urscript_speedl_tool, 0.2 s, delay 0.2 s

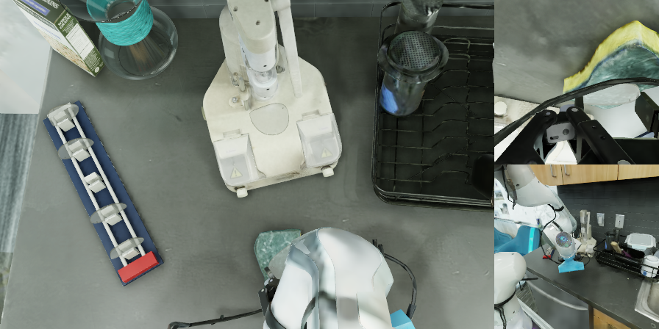R -27 846 124, -36 77 52, -81 2 -59, 56. Camera 888, -10 95 31, 99 10 0

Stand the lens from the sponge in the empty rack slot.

speedl(in_tool([-0.062, 0.057, 0.039, -0.14, -0.03, 0.70]), a=5)
rq_move(208)
